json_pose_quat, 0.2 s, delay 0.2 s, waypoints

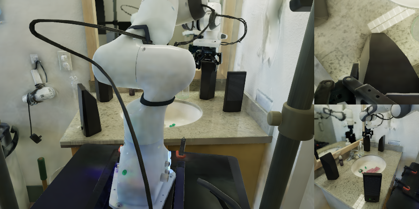R 743 -202 170, -1 1 -100, 33 94 0, 87. Camera -564 -122 526, 90 14 -40, 15 -99 0
{"arm": {"position": [0.743, -0.202, 0.170], "rotation": [0.008, -0.166, -0.986, -0.003], "gripper": 0.087}}

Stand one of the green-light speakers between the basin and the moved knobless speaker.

{"arm": {"rotation": [0.007, -0.163, -0.987, -0.002], "gripper": 0.048}}
